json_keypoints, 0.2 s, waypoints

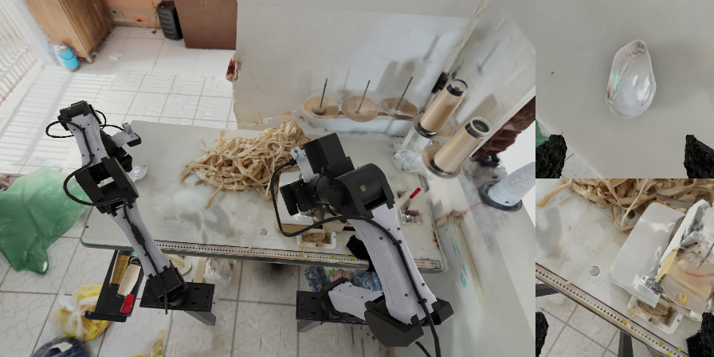R 210 -103 316, 43 25 -87, 50 -87 0, 94. L 393 491 98, 8 -9 -99, -64 -77 2, 75. Camera -138 -25 926, 53 1 -85, 7 -100 3
{"right": {"points": [157.9, -132.6, 420.1, 181.7, -53.2, 316.3, 238.3, -151.9, 316.1]}, "left": {"points": [382.6, 502.0, 217.2, 362.4, 454.3, 99.0, 423.1, 527.3, 97.3]}}

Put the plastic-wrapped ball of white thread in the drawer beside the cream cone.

{"right": {"points": [157.7, -132.7, 420.1, 181.6, -53.2, 316.3, 238.3, -152.1, 316.2]}, "left": {"points": [384.0, 502.2, 215.9, 363.9, 455.0, 97.4, 425.8, 527.9, 96.4]}}
